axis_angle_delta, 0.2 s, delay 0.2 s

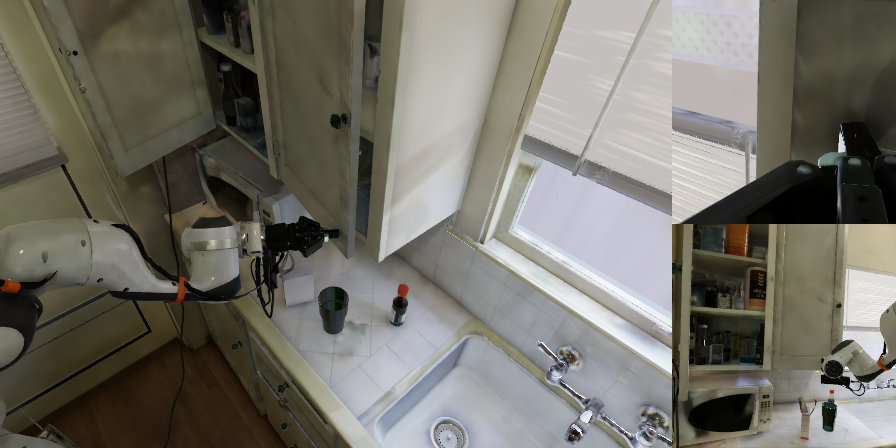R 713 -242 410, 64 -77 -5, 77 64 -2, 0. Camera 107 -622 1098, 63 39 -68, 53 -85 0

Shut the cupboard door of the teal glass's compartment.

position: 2.5 -1.0 -0.7; rotation: 0.92 -0.38 -0.05 1.6
